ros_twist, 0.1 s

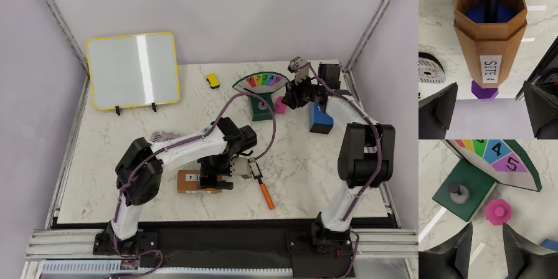R 487 -248 127, 65 51 -56, 63 -78 2, 38. L 199 61 104, -2 21 -98, -100 1 2, 86. Camera -165 11 963, 50 3 -87, 0 -100 -3

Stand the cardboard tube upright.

right_twist: {linear: {x: 0.000, y: 0.000, z: 0.000}, angular: {x: 0.00, y: 0.00, z: 0.00}}
right_gripper: {position: 0.038}
left_twist: {linear: {x: -0.002, y: -0.011, z: -0.028}, angular: {x: 0.03, y: 0.01, z: -0.04}}
left_gripper: {position: 0.087}
